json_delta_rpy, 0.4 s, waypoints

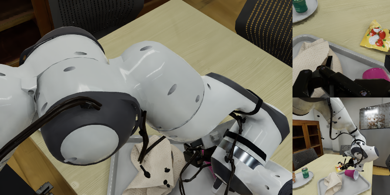R 578 -155 129, 31 77 -56, 92 -39 -2, 86. Camera 53 -414 977, 49 42 -76, 65 -76 0

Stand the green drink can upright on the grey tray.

{"arm": {"position": {"x": -34.6, "y": 172.2, "z": 9.9}, "rotation": {"roll": -26.9, "pitch": 9.7, "yaw": -1.7}}}
